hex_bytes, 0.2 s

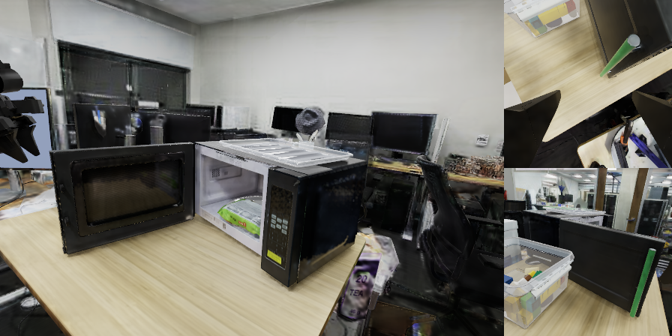R -520 146 591, 41 90 16, 43 -4 -90, 86. Camera 379, 1 24 97, 100 -6 0

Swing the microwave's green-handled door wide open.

done
